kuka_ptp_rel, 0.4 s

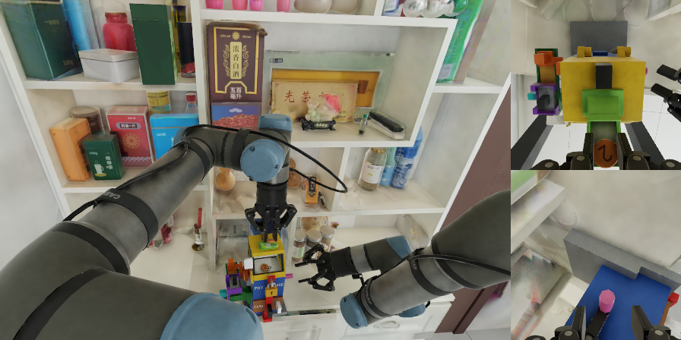R joints -73 -112 -135 18 133 104, 476 -108 111, 25 77 -58, -86 -9 -50, 44. L joints -109 -97 -85 -94 88 -25, 446 6 301, -9 -2 -100, 11 -99 1, 23. Camera -95 108 817, 86 -9 -50, -8 -100 3

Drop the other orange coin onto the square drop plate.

R: GRIP(44.1)
L: PTP_REL {A1 0.03, A2 -0.02, A3 -0.33, A4 0.39, A5 0.02, A6 0.19}
L: GRIP(0.1)
